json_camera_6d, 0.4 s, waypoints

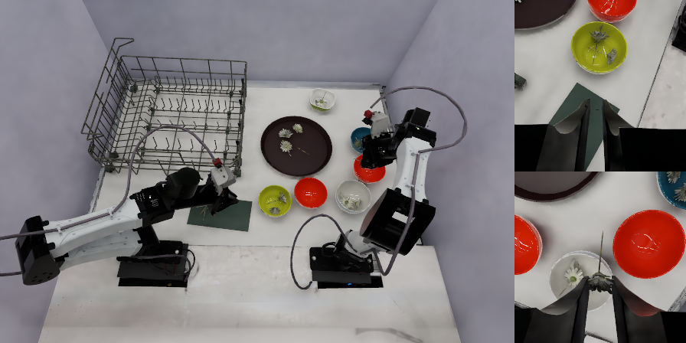R 347 -32 939, -29 1 96, 91 -31 28, 25. L -68 77 875, 84 -8 54, 41 75 -52, 13. Camera 976, 2 -47 -88
{"right": {"position": [0.347, -0.032, 0.939], "rotation": [-0.299, -0.951, -0.084, 0.910, -0.311, 0.275], "gripper": 0.025}, "left": {"position": [-0.068, 0.077, 0.875], "rotation": [0.360, -0.653, -0.666, 0.406, 0.752, -0.518], "gripper": 0.013}}

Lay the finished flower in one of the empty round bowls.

{"right": {"position": [0.390, -0.029, 0.972], "rotation": [-0.346, -0.925, -0.154, 0.891, -0.376, 0.256], "gripper": 0.019}, "left": {"position": [-0.138, 0.083, 0.939], "rotation": [0.561, -0.633, -0.533, 0.472, 0.774, -0.423], "gripper": 0.013}}
